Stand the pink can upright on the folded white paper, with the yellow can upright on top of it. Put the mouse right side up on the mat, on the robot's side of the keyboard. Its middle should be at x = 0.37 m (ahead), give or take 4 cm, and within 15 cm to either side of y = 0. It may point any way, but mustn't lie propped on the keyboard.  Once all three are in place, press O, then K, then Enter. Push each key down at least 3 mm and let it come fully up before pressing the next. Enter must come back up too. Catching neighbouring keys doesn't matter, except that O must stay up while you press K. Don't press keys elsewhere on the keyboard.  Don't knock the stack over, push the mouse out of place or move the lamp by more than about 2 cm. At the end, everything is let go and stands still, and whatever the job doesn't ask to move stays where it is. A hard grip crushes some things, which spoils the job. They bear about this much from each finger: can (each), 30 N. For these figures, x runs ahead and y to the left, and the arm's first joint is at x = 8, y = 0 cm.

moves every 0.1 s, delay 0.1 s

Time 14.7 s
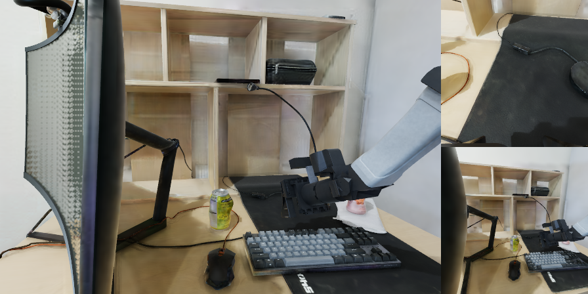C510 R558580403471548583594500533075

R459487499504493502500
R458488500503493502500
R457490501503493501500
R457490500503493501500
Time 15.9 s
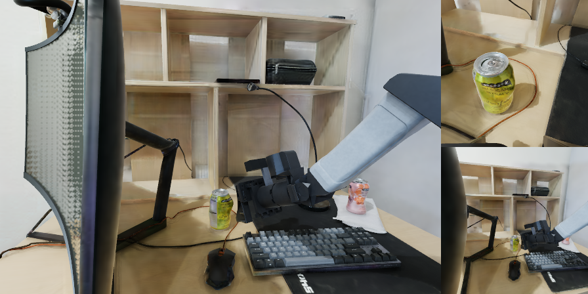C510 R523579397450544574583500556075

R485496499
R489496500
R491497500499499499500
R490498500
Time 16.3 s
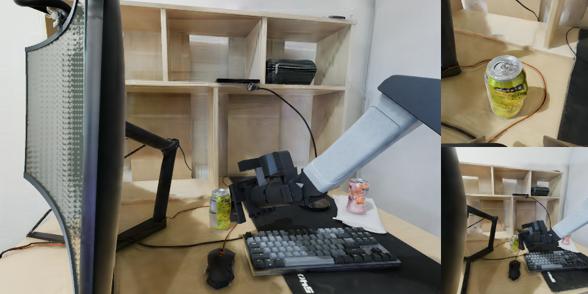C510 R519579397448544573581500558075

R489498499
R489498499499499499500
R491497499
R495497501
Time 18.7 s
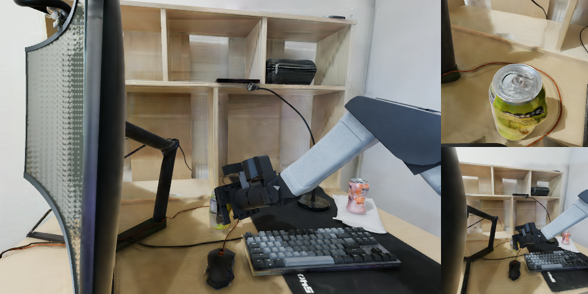C510 R509584404447545572580499560075

R495502509
R497505507
R498507506
R496506508
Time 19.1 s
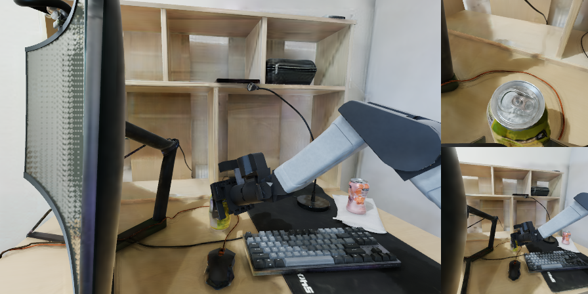C510 R506583408446544572580499560075

R498504506
R498503505
R498503506
R497503508
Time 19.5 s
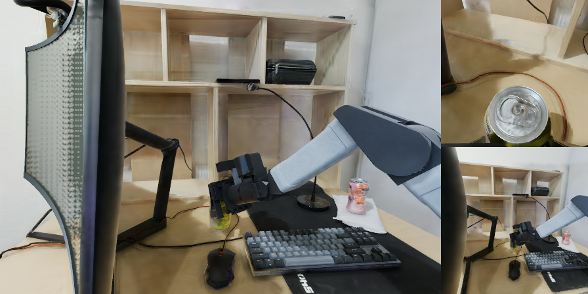C510 R504583410447545572580499560075

R497504507
R499505504
R501505502
R502504500
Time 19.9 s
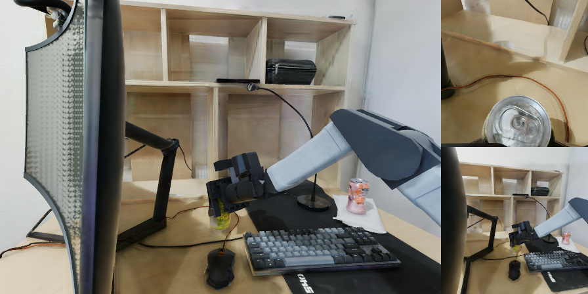C510 R503583412447544572580499560075

R502503500
R502503501
R502502501
R501502501
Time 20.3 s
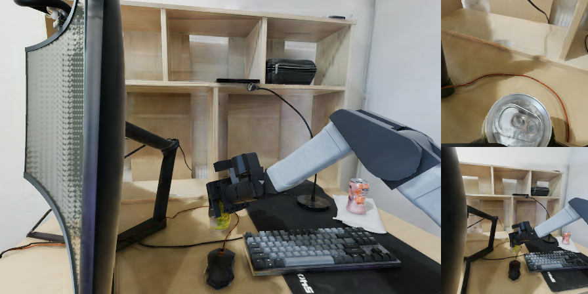C510 R503584412447545572580499560075

hold
hold
hold
hold
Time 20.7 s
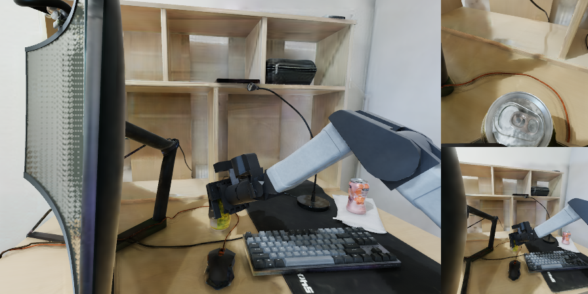C510 R503584412447546571580499560075

R499499500500500501495
R499499499500501500495
R500499500500501500490
R500499500500501501490
R501500501500501501495
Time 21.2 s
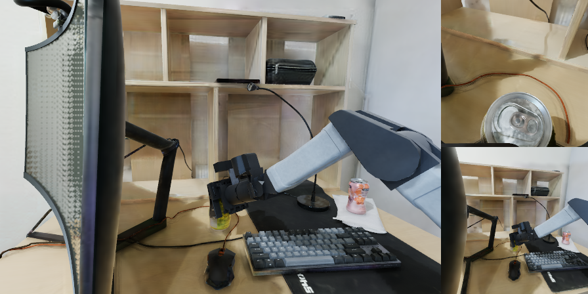C510 R503584412447545572580499560067

R500500500500501500490
R500499500500500500495
R501499500500500500495
R501489501500500500495
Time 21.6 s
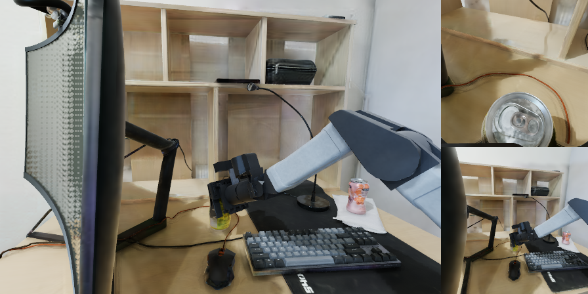C510 R503584412447545572580500560065

R500478500500500500505
R500465500
R501451500
R507441500502502501500
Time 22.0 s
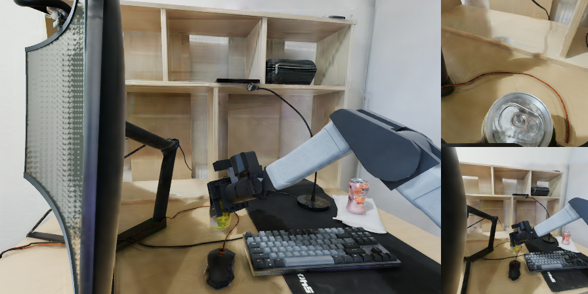C510 R503584412448548570580500560065

R513432500503503502500
R524432501504505503500
R533437503505506503500
R543450504504508503500
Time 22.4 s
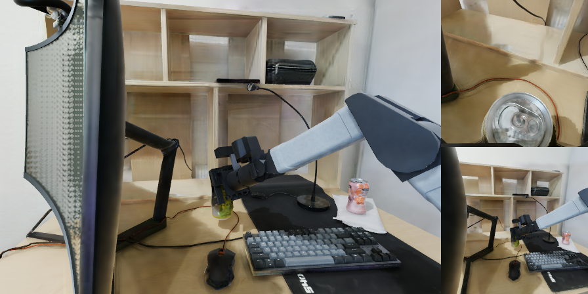C510 R505572411449548571581500558065

R550466501502509501500
R551479499500509500500
R548483497500509500500
R546481496501509500500
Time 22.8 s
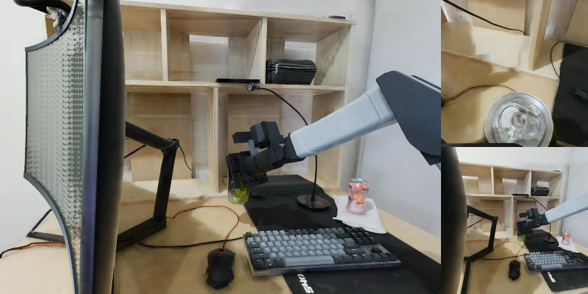C510 R519564414455547576586500551065

R546476496502508501500
R546471497503508501500
R546469499504509501500
R546471499504509501500
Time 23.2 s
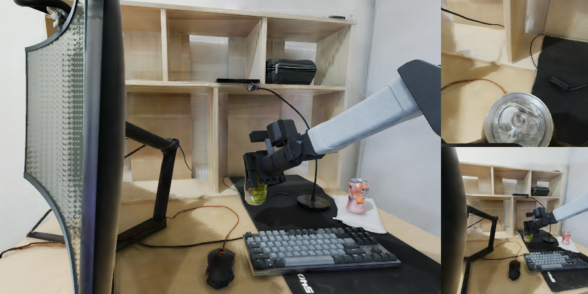C510 R533562414463548579590500543065

R546474497503508501500
R546477496502508501500
R546478495502508501500
R546478494502508501500
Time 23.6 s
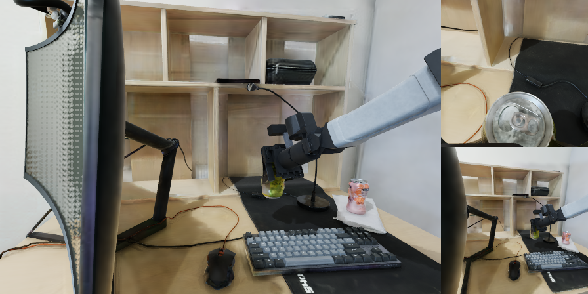C510 R547558415470547583594500534065

R545479493502508501500
R544479493502507500500
R544479494502507500500
R544480493502507500500
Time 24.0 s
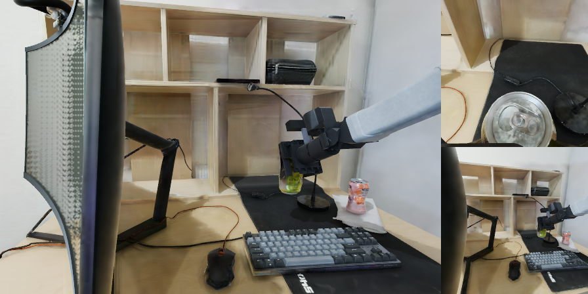C510 R561555416478546586597500525065

R544480493501507500500
R543481492501507500500
R542481492501506500500
R542481492501506500500
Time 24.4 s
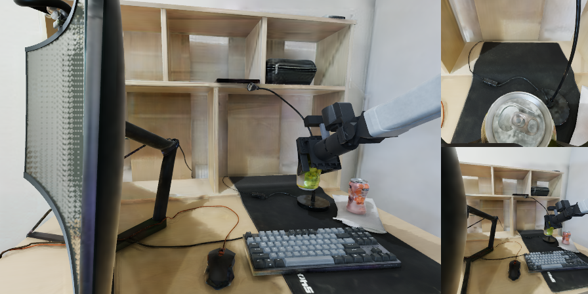C510 R574552417486546588599500516065

R539481491502505500500
R527483491502503500500
R521484491502502500500
R517485491501501500500
